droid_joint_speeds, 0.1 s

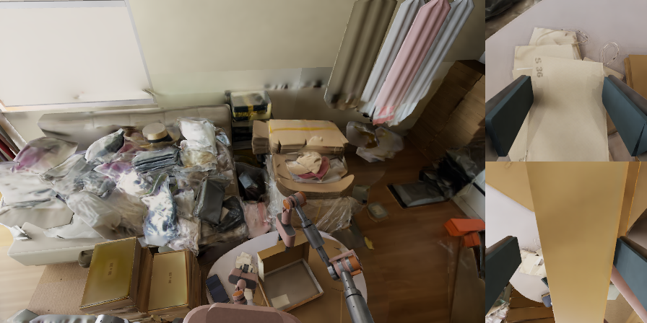R joints 162 -90 -129 -53 44 124 103, 502 -179 274, -18 -6 -98, -91 -36 19, 71. L joints -87 -105 153 -79 46 68 -60, 440 6 64, 66 -9 -74, -18 -98 -3, 53. Camera -60 5 1428, 70 4 -71, 7 -100 1

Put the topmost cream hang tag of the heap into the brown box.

[0.00, 0.00, 0.00, 0.00, 0.00, 0.00, 0.00, 0.08, 0.09, 0.21, 0.13, -0.37, -0.13, -0.03, 0.32, 0.46]
